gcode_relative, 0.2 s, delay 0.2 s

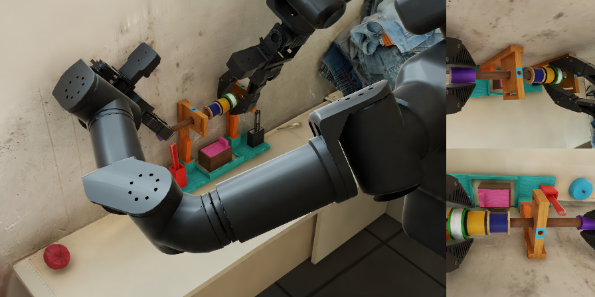R 521 38 177, 49 16 -86, 87 1 50, 43. L 518 227 188, 14 -61 -78, -99 -1 -17, 23. Camera -318 775 904, 60 -51 -61, -65 -76 0

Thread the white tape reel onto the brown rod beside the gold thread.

T1 G91 G1 X0.0 Y0.0 Z0.0 A0.0 B0.0 C0.0 S26.1
T2 G91 G1 X0.0 Y0.0 Z0.0 A0.0 B0.0 C0.0 S2.1
